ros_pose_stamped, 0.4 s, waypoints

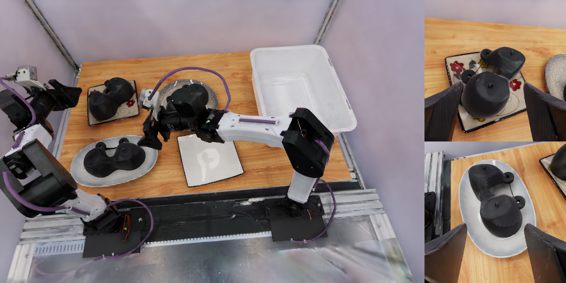R 221 169 212, 11 96 -24, 99 -13 -10, 70. L 410 429 217, 96 -24 -15, -20 -94 26, 69. Camera -166 -18 847, 47 -3 -88, -8 -100 -1
right_pose: {position: {x: 0.2214, y: 0.1686, z: 0.2124}, orientation: {x: -0.612, y: -0.496, z: -0.438, w: 0.434}}
right_gripper: {position: 0.0700}
left_pose: {position: {x: 0.4098, y: 0.4292, z: 0.2171}, orientation: {x: 0.757, y: 0.009, z: 0.632, w: 0.167}}
left_gripper: {position: 0.0688}

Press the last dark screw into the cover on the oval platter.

finished: true
